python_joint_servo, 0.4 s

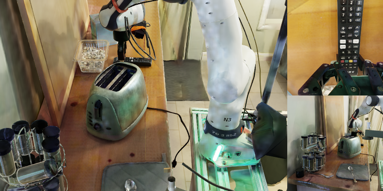R joints -23 23 -24 -118 12 138 -54, 405 -427 19, 0 1 -100, -1 100 1, 40. Camera 213 959 874, 6 -80 -60, -100 -7 0
arm.servo_j([-0.404, 0.399, -0.420, -2.067, 0.211, 2.405, -0.949])
arm.gripper.move(0.040)

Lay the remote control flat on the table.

arm.servo_j([-0.387, 0.345, -0.440, -2.064, 0.178, 2.351, -0.927])
arm.gripper.move(0.056)
